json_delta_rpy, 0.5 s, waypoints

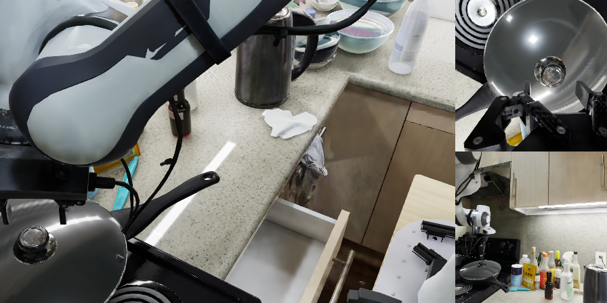R 572 296 217, 17 12 -98, 75 63 21, 66. Camera 166 477 669, 37 -64 -68, -86 -50 0

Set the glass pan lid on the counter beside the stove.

{"arm": {"position": {"x": 11.9, "y": 10.5, "z": -49.7}, "rotation": {"roll": 0.4, "pitch": -0.4, "yaw": 0.0}}}
